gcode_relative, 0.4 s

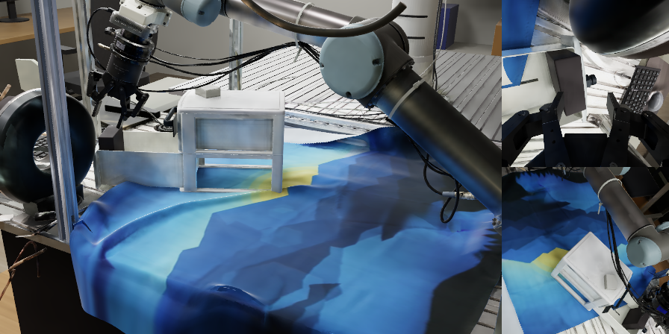R 955 107 154, 39 11 -92, 86 32 40, 58. Camera 33 1107 564, 44 -82 -37, -88 -48 1

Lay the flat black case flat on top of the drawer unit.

G91 G1 X-5.2 Y1.1 Z-1.0 A0.1 B0.7 C2.1 S58.1
